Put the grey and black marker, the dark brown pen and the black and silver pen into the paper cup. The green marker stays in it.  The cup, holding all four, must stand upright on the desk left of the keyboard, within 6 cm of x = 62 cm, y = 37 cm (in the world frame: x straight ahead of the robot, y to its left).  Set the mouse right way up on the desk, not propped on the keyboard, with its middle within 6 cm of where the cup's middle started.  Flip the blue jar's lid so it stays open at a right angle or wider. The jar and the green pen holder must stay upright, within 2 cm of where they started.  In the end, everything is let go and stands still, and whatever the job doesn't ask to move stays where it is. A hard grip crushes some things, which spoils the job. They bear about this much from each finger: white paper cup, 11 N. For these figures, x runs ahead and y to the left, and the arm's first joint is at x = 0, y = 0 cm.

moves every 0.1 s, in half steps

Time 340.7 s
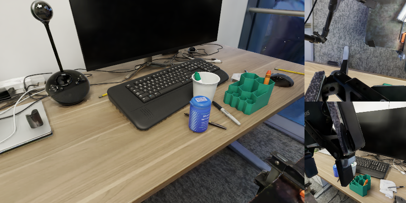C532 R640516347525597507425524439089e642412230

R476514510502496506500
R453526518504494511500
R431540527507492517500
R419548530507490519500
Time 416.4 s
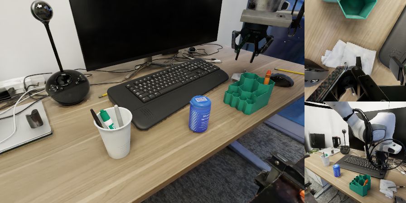C532 R588572424493599508408491537050e602448316

R562532538507484484500e512532525
R557530536506486487500
R552526533506486487500
R547524531505486490500
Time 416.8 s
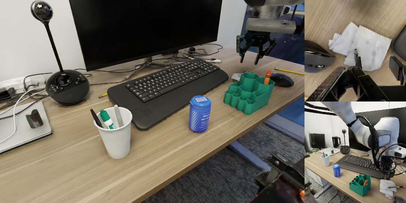C532 R596576430498599512405495531050e604453319

R537520522503488492500
R533518519502490493500
R530516516502492493500
R527514515502492493500
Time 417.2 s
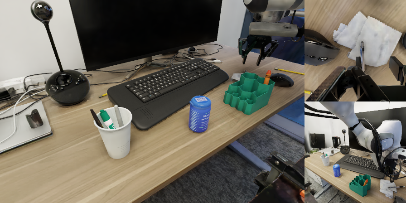C532 R600579433500599515404496528050e605456321

R527514513502492493500
R526512511502492493500
R525512509500492494500
R525510509500494494500
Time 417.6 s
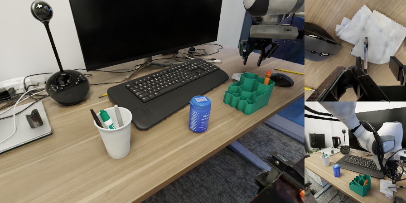C532 R602580435502599516403498525050e605458322

R526510511500494494500
R523508508500494494500
R519506503499496496500
R515504500
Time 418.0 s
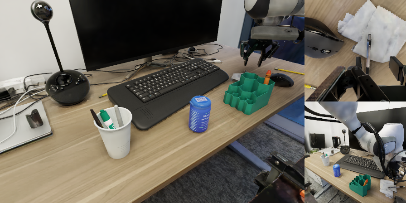C532 R603581437503598517403498524050e605459323

R514502499
R512502497
R512502497
R509502496
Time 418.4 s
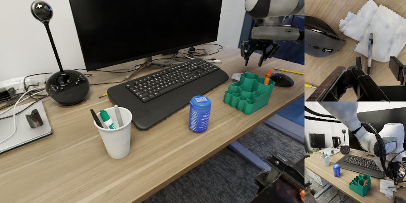C532 R604582437503598517403499524050e606459323

R507502497
R503500497
hold
R497500497
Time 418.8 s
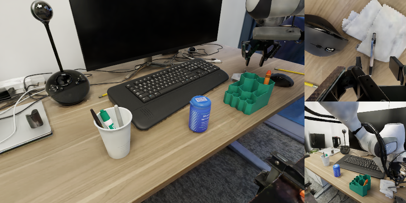C532 R605582437504598517403500523050e606459323

R497500497
hold
hold
hold
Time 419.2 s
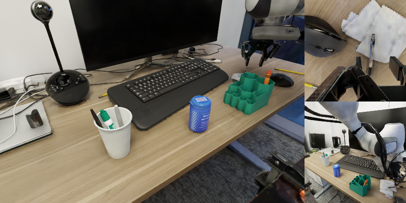C532 R604582437503599516403500523050e606459323

hold
R499520498500500500478
R497536497500500500478
R497540499502500499481
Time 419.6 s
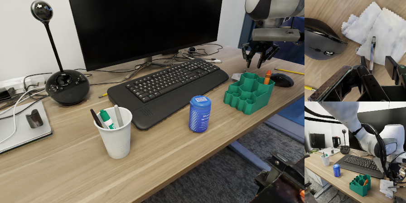C532 R604584435503599515403500523032e606460324

R497542503502500499491
R497536508
R497532510
R498524512506502500500
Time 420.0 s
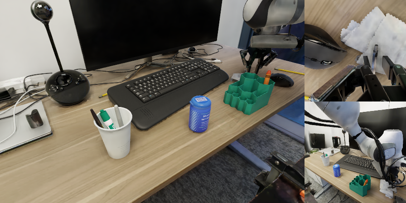C532 R604590435504599514403501522028e606464325

R498522512506502500500
R498520512506502500500
R498520512507502502500
R498520512507502502500
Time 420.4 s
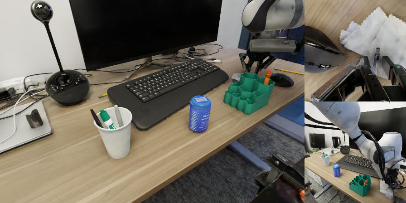C532 R604593435504599514402501522028e605466325

R498516512507502502500
R498510512505502502500
R498504512505502502500
R497502510505502502500
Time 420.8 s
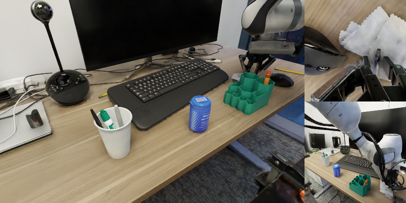C532 R604594435504599514402501522028e606467326

R497502508
R497502508
R496502506
R497502503
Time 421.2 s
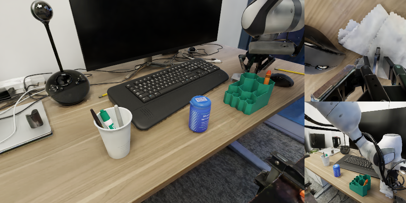C532 R604594436504599516402500522028e606467326

hold
hold
hold
hold
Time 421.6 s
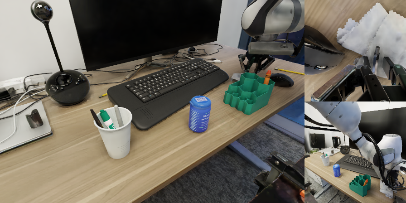C532 R604594436503599517403500523028e606467326

hold
R499498498
R499496498
R499496498499500498472
R499496498499500498472
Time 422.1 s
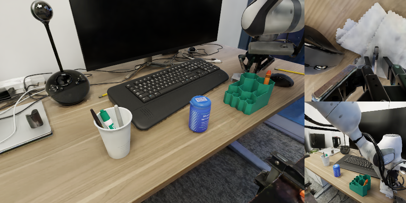C532 R604594436503599517403499523020e606467326

R501496497499500498475
R503498497499500498485
R503498497499500498493
R503498497499500498493
